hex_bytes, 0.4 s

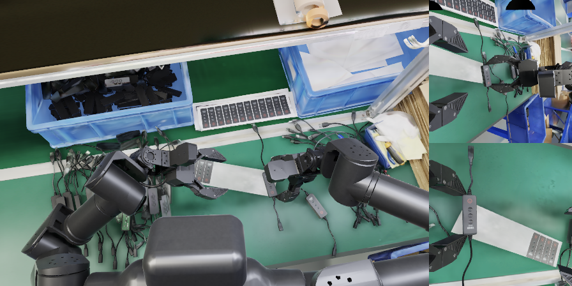R 187 1103 248, -29 96 -7, -23 0 97, 76. L 31 1013 248, 79 61 4, 4 2 -100, 78. Camera 1151, 0 95 32, 100 0 0

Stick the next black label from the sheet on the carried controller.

55A7477308607C06825B08038087F9800800800484
